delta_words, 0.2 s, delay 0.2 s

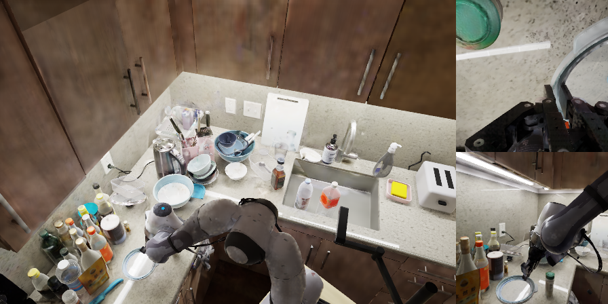R -360 1251 701, -33 94 5, -43 -11 -90, 13. Camera 1356, 0 68 73, 100 0 0

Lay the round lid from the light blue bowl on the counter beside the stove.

R right 8 down 54 near 79 ccw 3 tipleft 2 close 13
